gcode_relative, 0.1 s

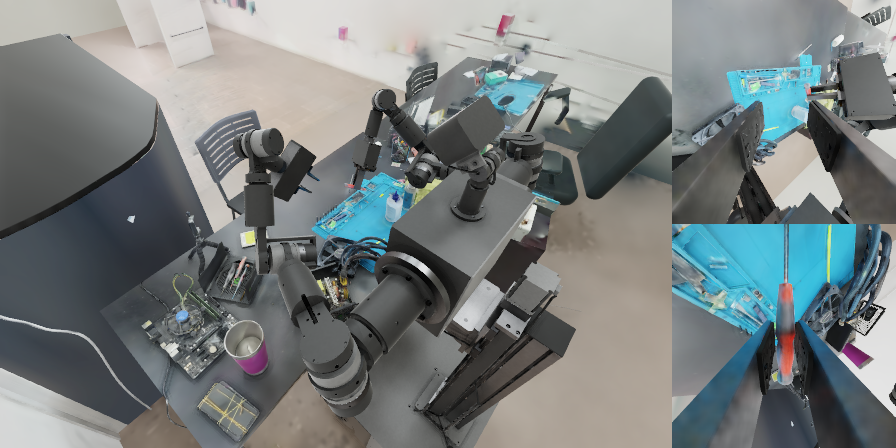R 437 -183 143, -16 53 -83, -75 48 45, 15. L 464 14 254, 0 -64 -77, -2 -77 64, 37. Camera -127 517 905, 47 -49 -73, -72 -69 0

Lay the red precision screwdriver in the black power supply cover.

T1 G91 G1 X0.2 Y14.4 Z6.7 A3.0 B3.7 C-3.8 S0.0
T2 G91 G1 X-1.4 Y-1.9 Z-0.7 A0.0 B0.1 C-0.1 S36.8
